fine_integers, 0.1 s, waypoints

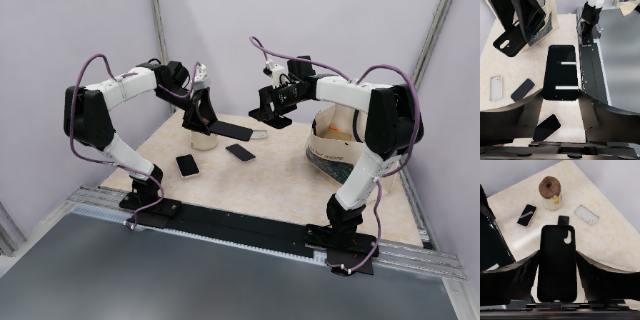R 289 -31 257, 47 73 -50, 83 -55 -3, 75. L 167 131 257, 1 -92 -40, -100 0 -3, 72. Camera -570 -147 668, 79 20 -57, 24 -97 0
28859,-3050,25704,-20873,-10980,-11892,7526,16721,13096,25671,14935,-15235,10160,7157

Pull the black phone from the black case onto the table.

32126,-1846,24038,-22457,-8604,-13402,6020,16696,11542,19663,14758,-14875,10198,5764
